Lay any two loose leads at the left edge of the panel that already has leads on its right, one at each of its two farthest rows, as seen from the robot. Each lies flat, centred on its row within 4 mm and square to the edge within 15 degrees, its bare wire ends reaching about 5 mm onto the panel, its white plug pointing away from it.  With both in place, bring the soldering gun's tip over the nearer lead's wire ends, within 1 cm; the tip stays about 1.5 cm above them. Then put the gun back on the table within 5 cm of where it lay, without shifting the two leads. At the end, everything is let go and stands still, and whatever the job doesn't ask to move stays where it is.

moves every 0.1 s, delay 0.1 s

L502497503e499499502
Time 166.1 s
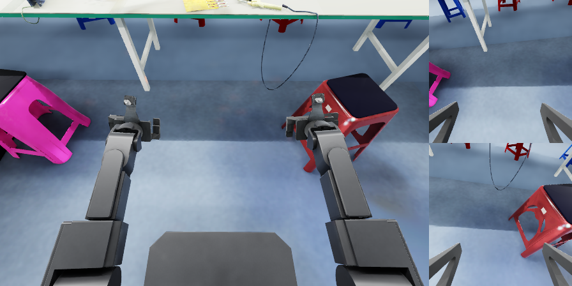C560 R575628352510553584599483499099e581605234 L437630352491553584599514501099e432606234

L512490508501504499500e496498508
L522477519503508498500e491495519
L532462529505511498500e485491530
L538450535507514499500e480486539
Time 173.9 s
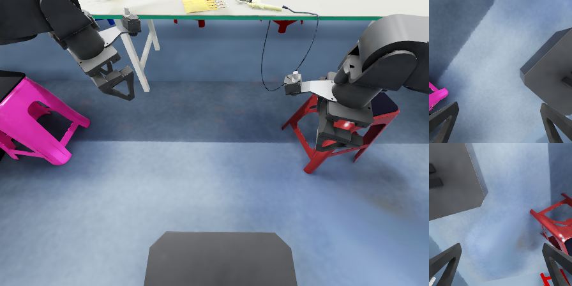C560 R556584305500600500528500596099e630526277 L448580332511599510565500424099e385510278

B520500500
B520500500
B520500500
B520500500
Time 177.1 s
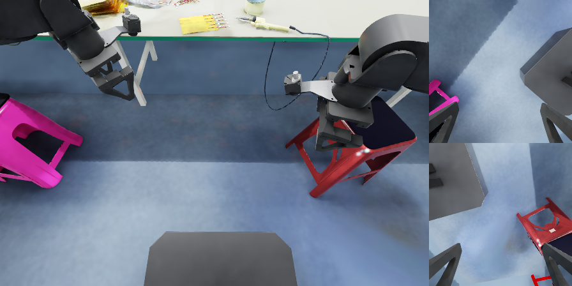C560 R558581304500600500529500596099e632523276 L450577332511599510565500424099e387507278

B520500500
B520500500
B520500500
B520500500
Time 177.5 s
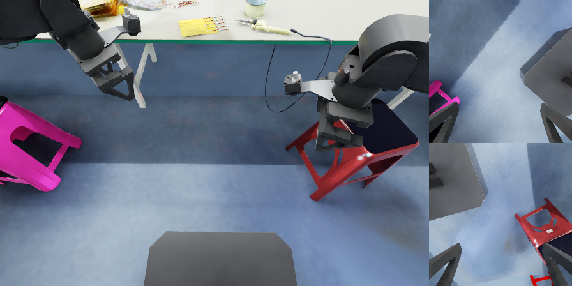C560 R554583305500600500528500596099e628525277 L446579332511599510565500424099e383509278

B521500500
B521500500
B521500500
B521500500
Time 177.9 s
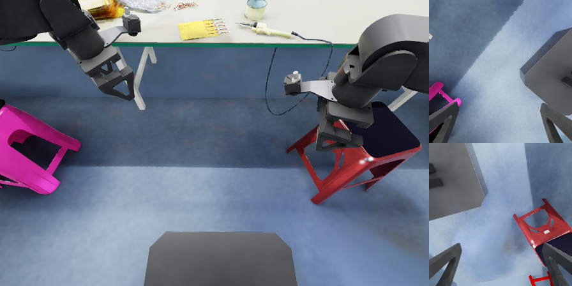C559 R555583306500600500528500596099e629525279 L446578333511599510565500424099e384509279

B520500500
B520500500
B520500500
B520500500
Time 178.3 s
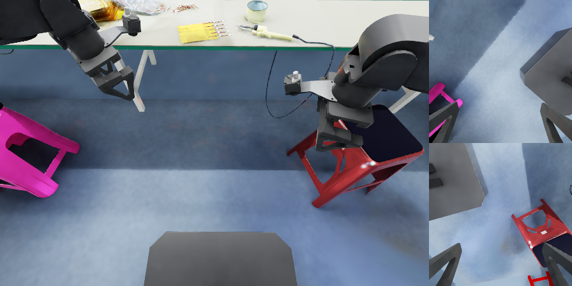C560 R555584308500600500527500596099e630526281 L446579333511599510566500425099e385510278

B521500500
B521500500
B521500500
B521500500
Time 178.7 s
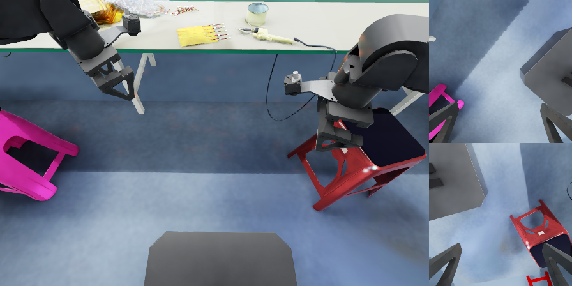C559 R557579307500600500528500596099e631521279 L449575334511599510565500424099e386505280

B520500500
B520500500
B520500500
B520500500
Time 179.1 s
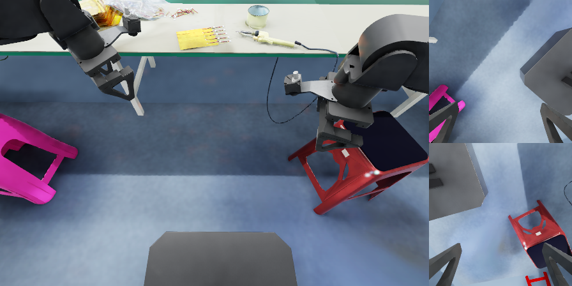C560 R555584306500600500529500596099e629526278 L446579333511599510565500424099e384510279

B520500500
B521500500
B521500500
B521500500
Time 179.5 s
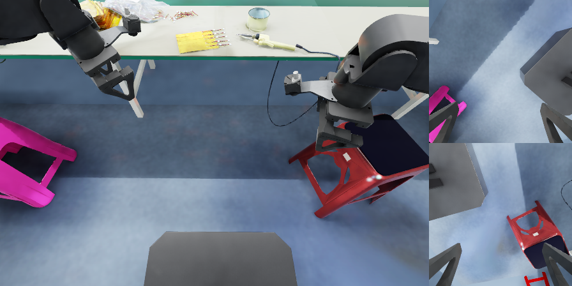C560 R554583304500600500528500596099e629525277 L446578330511599510566500425099e383509275

B521500500
B520500500
B520500500
B520500500
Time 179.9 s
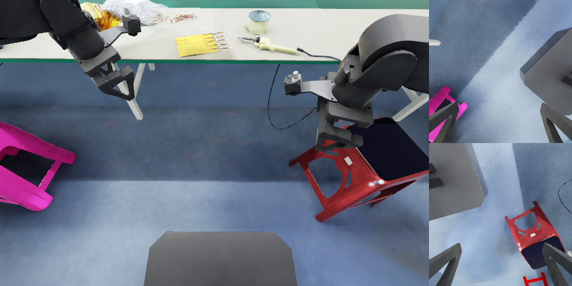C560 R555582306500600500528500596099e629524278 L447577333511599510565500424099e384508279

B520500500
B520500500
B521500500
B521500500
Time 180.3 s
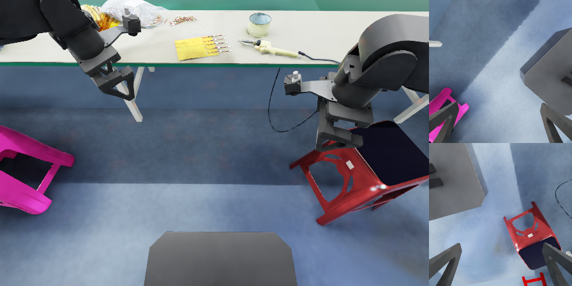C559 R556587305500600500528500596099e630529278 L447583332511599510565500424099e385513277

B521500500
B521500500
B520500500
B520500500
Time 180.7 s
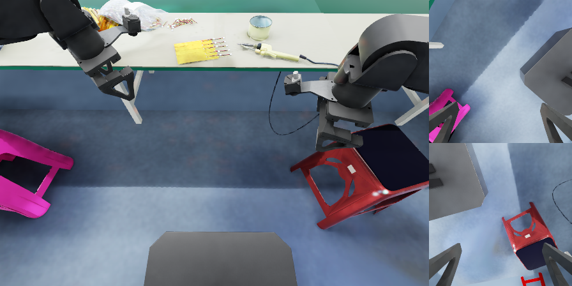C559 R556582307500600500529500596099e630524279 L448578335511599510565500424099e385508281

B520500500
B520500500
B521500500
B521500500
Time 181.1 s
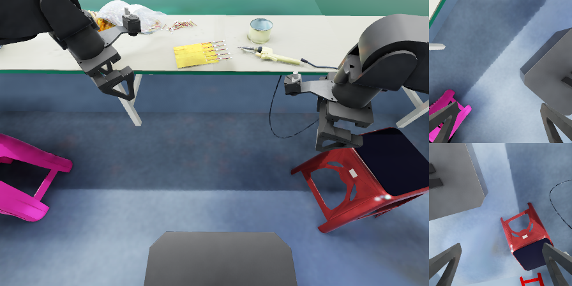C559 R555583307500600500527500596099e629525279 L446579333511599510566500425099e384509278

B521500500
B521500500
B520500500
B520500500
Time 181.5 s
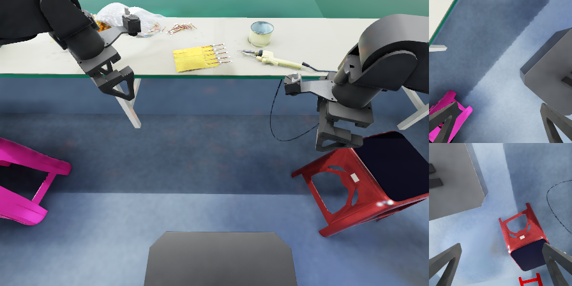C560 R552582305500600500529500596099e626524276 L444578333511599510565500424099e381508279

B520500499
B520500500
B521500500
B521500500
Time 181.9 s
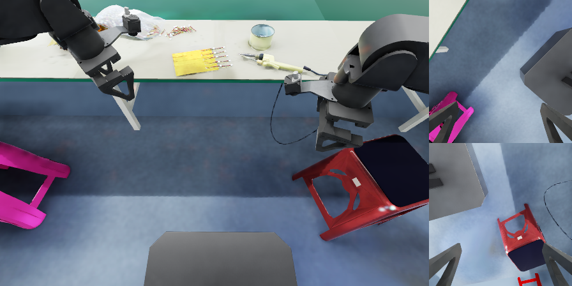C560 R554584306500600500528500596099e628526278 L446579333511599510565500424099e383510278

B521500500
B521500500
B520500500
B520500500
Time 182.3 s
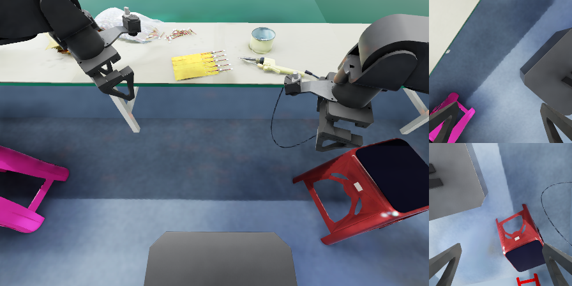C560 R556583306500600500529500596099e630525277 L448579334511599510565500424099e385509280

B520500500
B520500500
B520500500
B521500500
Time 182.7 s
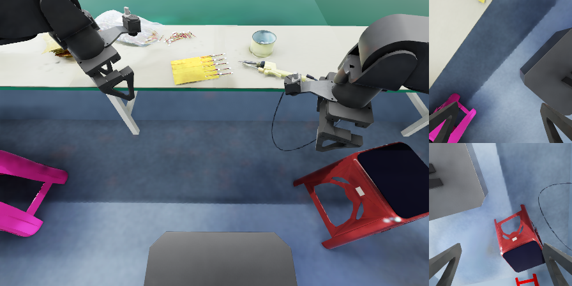C560 R556586306500600500528500596099e630528278 L447581333511599510565500424099e385512278

B521500500
B521500500
B521500500
B520500500
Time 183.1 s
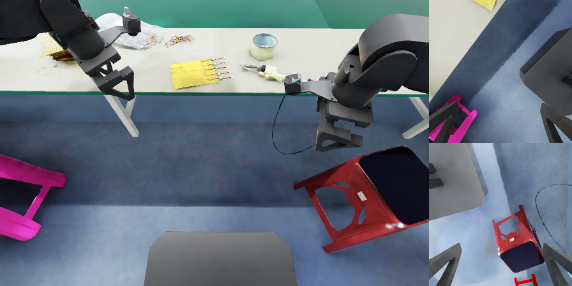C560 R555581307500600500528500596099e629523279 L446577334511599510565500424099e384507280

B520500500
B520500500
B520500500
B521500500
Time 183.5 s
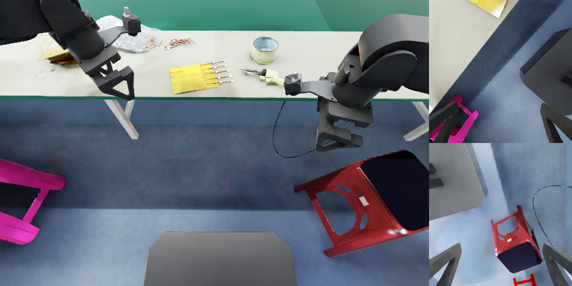C560 R555581306500600500526500596099e629523280 L446577331511599510567500425099e384507275

B521500500
B521500500
B521500500
B520500500
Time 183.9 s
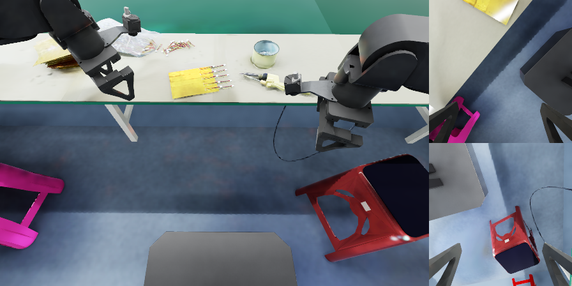C560 R555583307500600500527500596099e629525280 L446579333511599510566500425099e384509278

B520500500
B520500500
B520500500
B520500500
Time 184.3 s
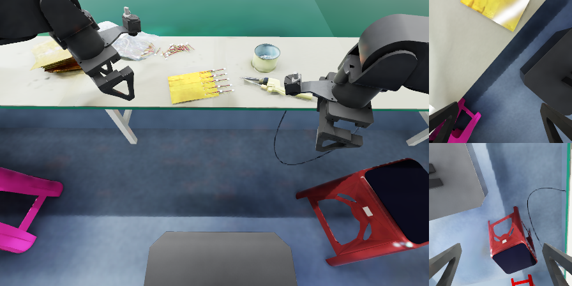C559 R558578308500600500527500596099e633520281 L450573334511599510566500425099e388504279

B521500500
B521500500
B521500500
B521500500
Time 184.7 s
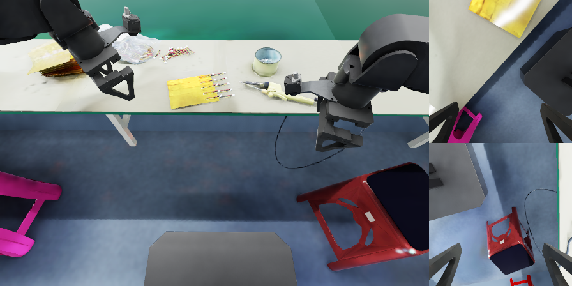C560 R555584305500600500528500596099e629526278 L446579332511599510565500424099e384510278

B520500500
B520500500
B520500500
B520500500
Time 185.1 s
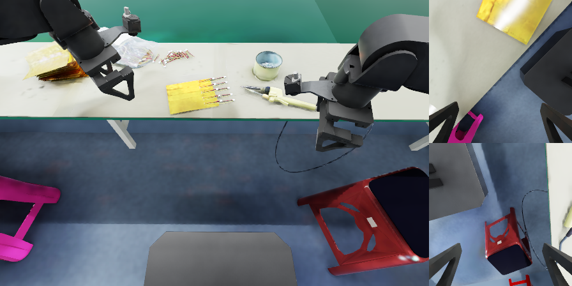C559 R555584308500600500528500596099e630526281 L447579334511599510566500425099e385510279

B521500500
B521500500
B521500500
B521500500
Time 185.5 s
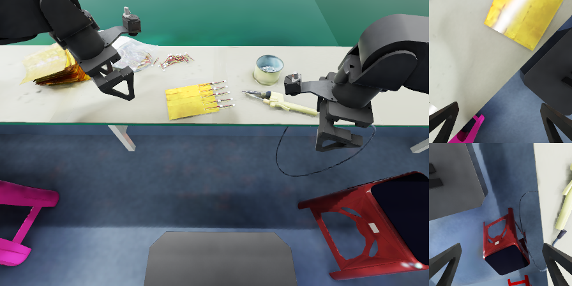C560 R555581306500600500528500596099e629523278 L447576333511599510565500424099e384507279

B520500500
B520500500
B520500500
B520500500
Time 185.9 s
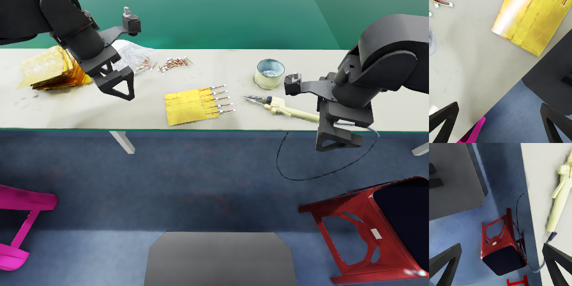C560 R553582307500600500529500596099e627524278 L445578334511599510565500424099e382508280

B520500500
B521500500
B521500500
B521500500
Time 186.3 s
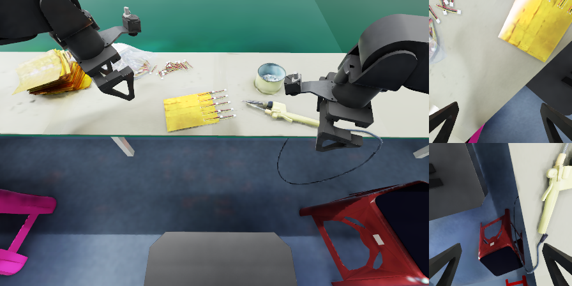C560 R555582306500600500528500596099e629524279 L446578333511599510566500425099e384508278

B521500500
B520500500
B520500500
B520500500
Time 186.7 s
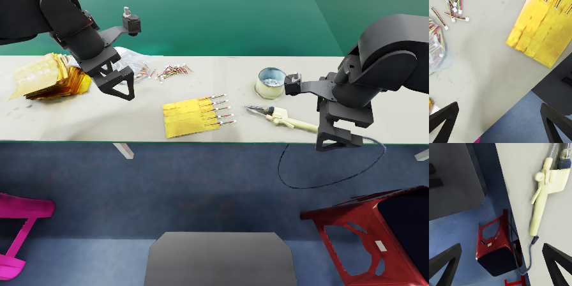C560 R553584306500600500528500596099e628526278 L445580332511599510566500425099e383510278

B520500500
B520500500
B521500500
B521500500
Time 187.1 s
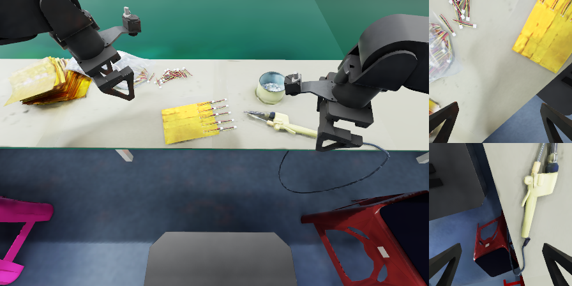C560 R555583306500600500530500595099e628525277 L447578336512599510564500423099e383509283

B521500500
B516500500
B510500500
B506500500
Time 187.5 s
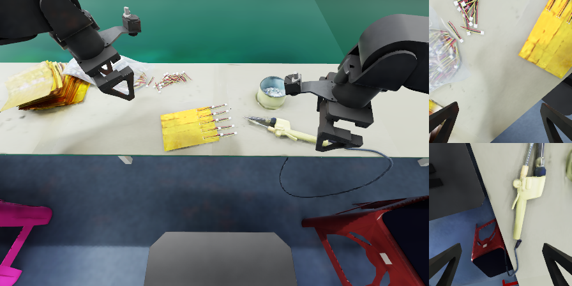C560 R555581306500600500529500596099e629523278 L447577334511599510565500424099e384507279

hold
hold
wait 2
L503504504499492501492
L505509509499485501492
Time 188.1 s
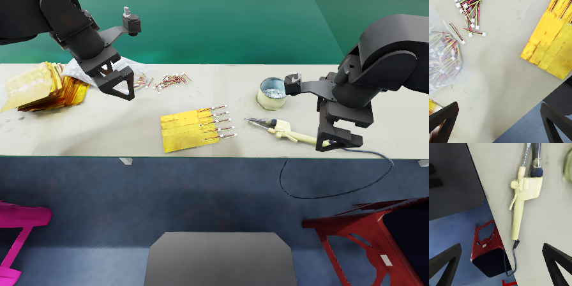C559 R557583307500600500528500596099e631525279 L447579334511599511568501426098e386509280

L511513508497485500486
L513516507496485500491
L511516509497483500487
L509515511497482500492e517503519
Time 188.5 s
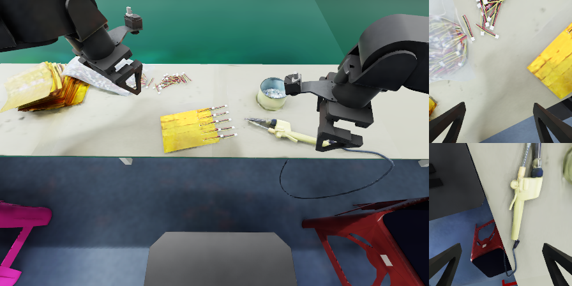C559 R557583307500600500528500596099e631525279 L449582338507599510583500445080e390511284

L509515512497483500486e518503519
L507515513497484502491
L507513513498482500487
L508515512498482500492
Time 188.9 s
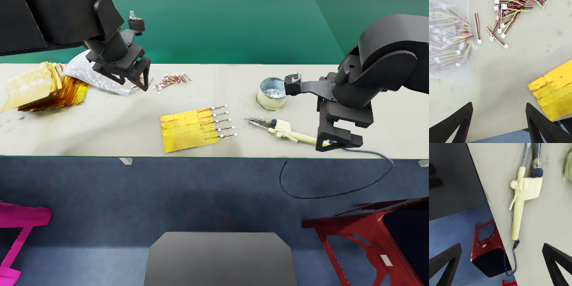C559 R557583307500600500528500596099e631525279 L452587342504600509595499468062e396513291

L509516511497483500487
L511514513497483500491
L510513514498482500486
L509514513498482500492
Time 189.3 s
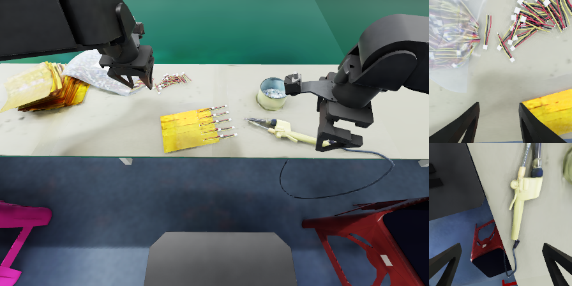C559 R557583307500600500528500596099e631525279 L454592346501600506600499494045e402517296

L509515512497482499487
L509515513497482499491
L509515513498481500486
L509514513498482500492
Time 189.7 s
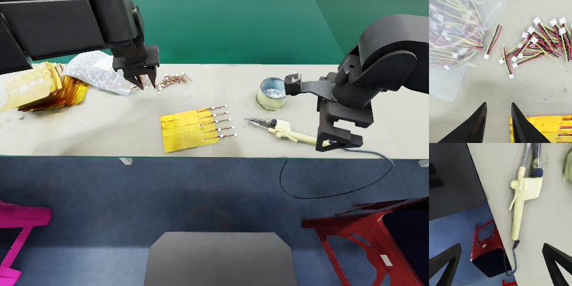C559 R557583307500600500528500596099e631525279 L456596351500600504598500520027e408522301

L508510507498489499500
L505510506498492499494
L503511505498491500494
L505513505498491500500
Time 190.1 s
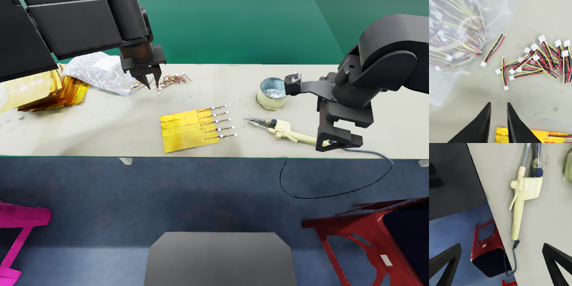C559 R557583307500600500528500596099e631525279 L458599354499600502593500536017e413526304

L507510502499495499500
L504508501
L501509500
L502512499
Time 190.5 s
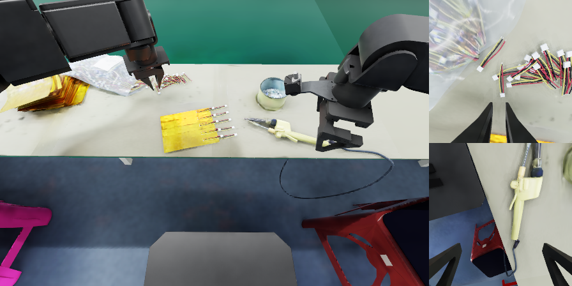C559 R557583307500600500528500596099e631525279 L459601355499600502591500541015e415529305

L502513499
L503509499
L503506500
L503503500
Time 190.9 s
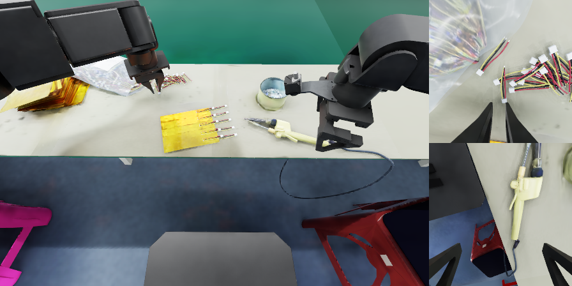C559 R557583307500600500528500596099e631525279 L459604355499600502591500542015e415531304

L503503500
L504504500
L504504500
L503503499
hold
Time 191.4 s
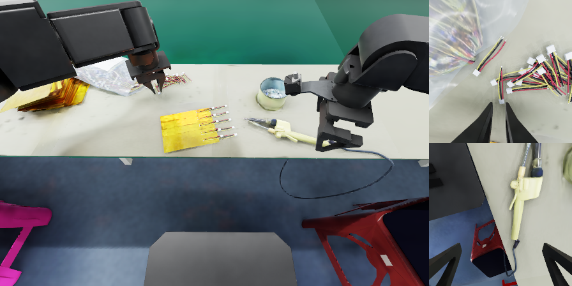C559 R557583307500600500528500596099e631525279 L459604355499600502591500542015e416531305

hold
hold
L500502501499499500500
L501504503
L502505502
